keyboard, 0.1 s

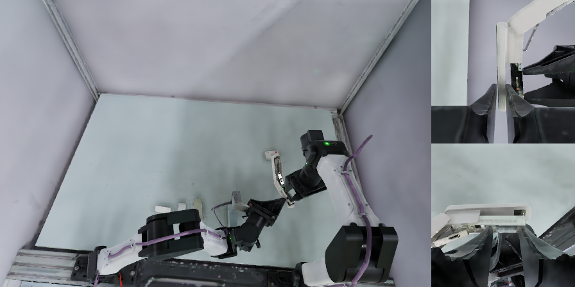R 266 789 319, 8 100 1, 36 -2 -93, 31. L 233 826 309, 54 -1 84, -1 -100 -1, 9. Camera 938, 2 84 54, 100 -2 0

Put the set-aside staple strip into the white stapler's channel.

R> r7 x1 L> x9
